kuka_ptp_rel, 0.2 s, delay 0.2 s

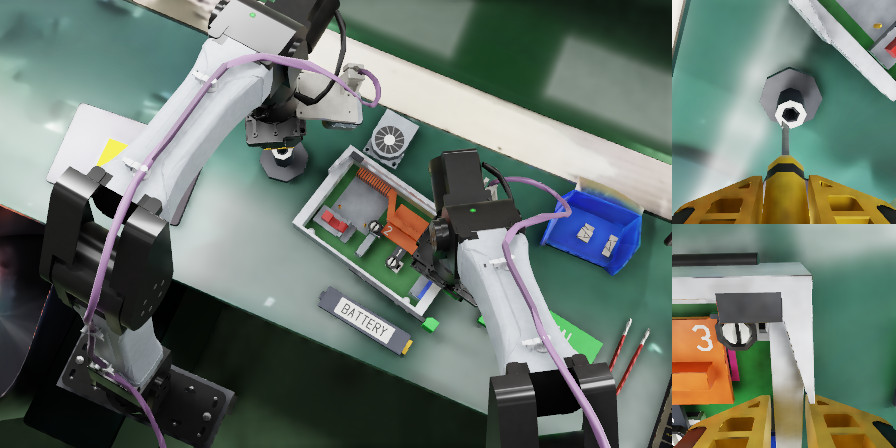R joints 30 108 68 -50 0 44, 284 -64 32, 1 1 -100, -23 -97 -1, 13. L joints -6 107 91 -73 -1 57, 352 194 134, 3 1 -100, -89 -45 -3, 19. Camera 57 -7 1064, 22 9 -97, 39 -92 0

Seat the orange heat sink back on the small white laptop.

R: PTP_REL {A1 -0.97, A2 -0.22, A3 -0.32, A4 0.16, A5 -0.32, A6 -2.33}
R: GRIP(7.8)
L: GRIP(5.0)
